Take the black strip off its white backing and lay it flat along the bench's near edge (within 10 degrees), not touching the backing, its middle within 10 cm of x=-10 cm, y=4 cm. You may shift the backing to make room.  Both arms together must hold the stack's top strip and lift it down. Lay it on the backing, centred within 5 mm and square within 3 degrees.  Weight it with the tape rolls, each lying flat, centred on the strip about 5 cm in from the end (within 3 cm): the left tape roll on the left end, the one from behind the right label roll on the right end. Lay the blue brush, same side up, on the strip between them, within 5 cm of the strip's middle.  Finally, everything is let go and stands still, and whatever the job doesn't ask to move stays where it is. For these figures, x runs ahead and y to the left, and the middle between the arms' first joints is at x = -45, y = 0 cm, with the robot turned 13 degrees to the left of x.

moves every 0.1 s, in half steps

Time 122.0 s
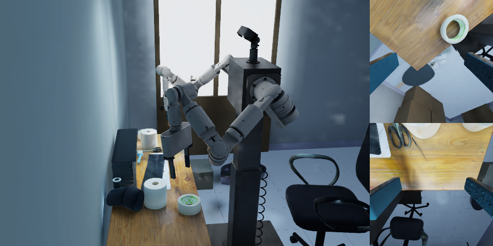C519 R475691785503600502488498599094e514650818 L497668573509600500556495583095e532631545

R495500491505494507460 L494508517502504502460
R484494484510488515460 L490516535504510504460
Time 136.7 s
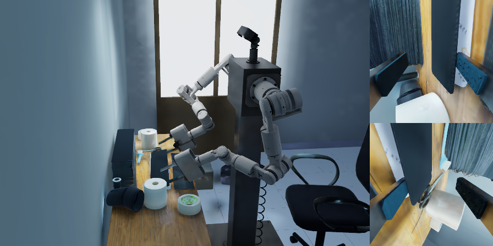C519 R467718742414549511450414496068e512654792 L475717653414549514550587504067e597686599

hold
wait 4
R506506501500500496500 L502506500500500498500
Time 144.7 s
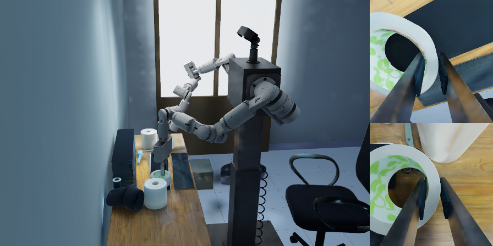C519 R468718769454589496489499599017e517631838 L473719662500600500532500595016e524641616

R452504384e433526394 L487516509
R455506391 L498512500
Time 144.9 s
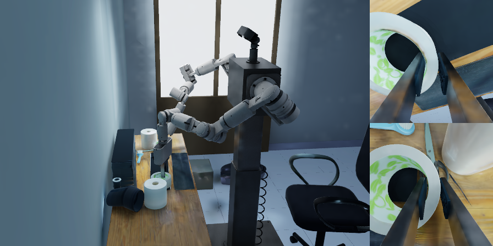C519 R464718760454589495489500599017e512633830 L474722662501600500532500595016e523639616

R470514424 L498508500500500500523
R485522454 L498502500500500500523
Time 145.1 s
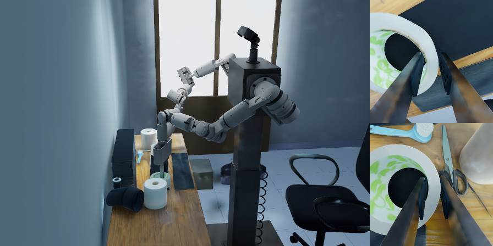C519 R459719750453588495489500599017e508636820 L473722662500600500532500595028e522638616

R494522481 L500498500500500500517
R498516500
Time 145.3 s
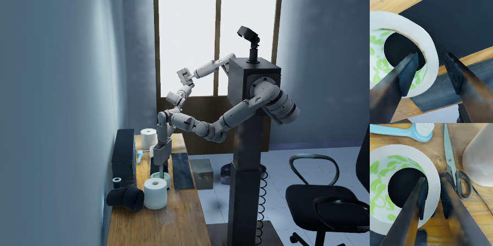C519 R458722749453588496490500599017e508637819 L473722662500600500532500595037e522638616

R500508500500500500522
R500502500500500500522
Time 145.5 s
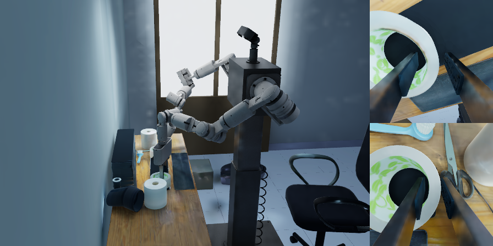C519 R459722749453588495489500599029e508638819 L473722662500600500532500595037e522638616

R500500500500500500516
hold
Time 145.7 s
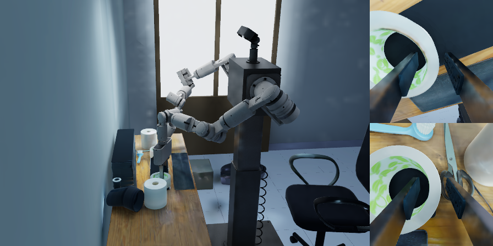C519 R459722749453588495489500599038e508638819 L473722662500600500532500595037e522638616

hold
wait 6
R500486500
